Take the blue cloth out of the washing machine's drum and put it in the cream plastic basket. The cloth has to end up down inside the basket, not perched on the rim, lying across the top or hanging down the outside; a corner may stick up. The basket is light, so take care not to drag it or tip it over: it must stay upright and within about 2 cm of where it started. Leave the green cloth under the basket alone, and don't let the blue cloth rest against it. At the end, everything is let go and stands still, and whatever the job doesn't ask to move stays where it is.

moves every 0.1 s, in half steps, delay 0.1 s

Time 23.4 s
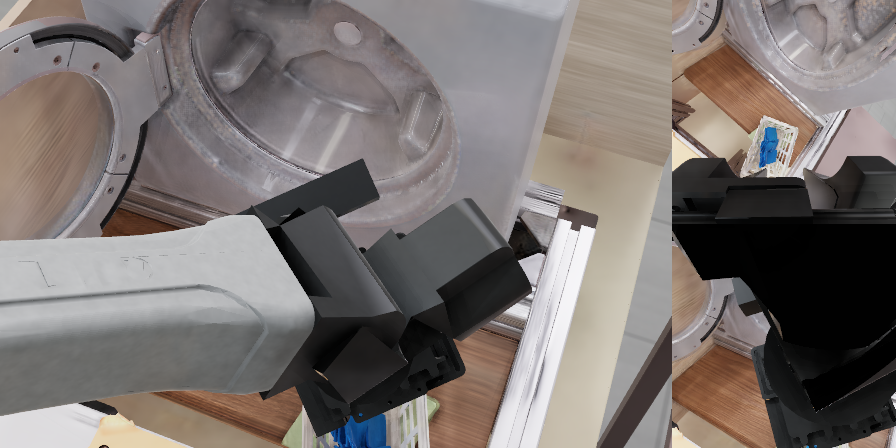C554 R509658322503584554591476533055

hold
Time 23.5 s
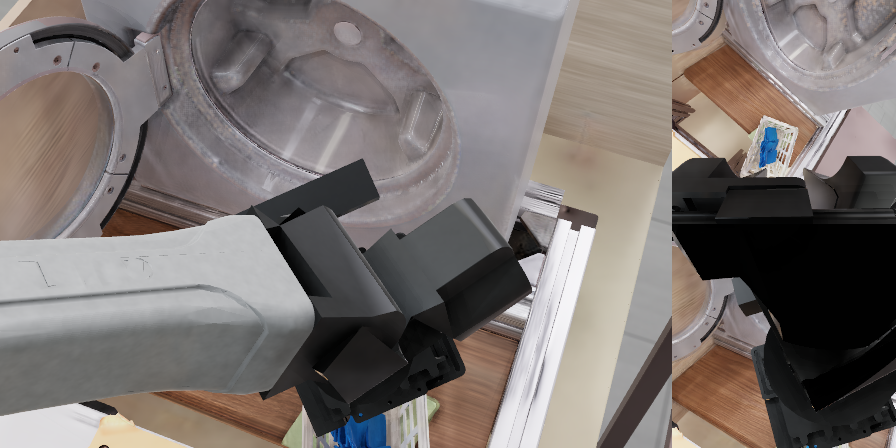C554 R509658322503584554591476533055

done
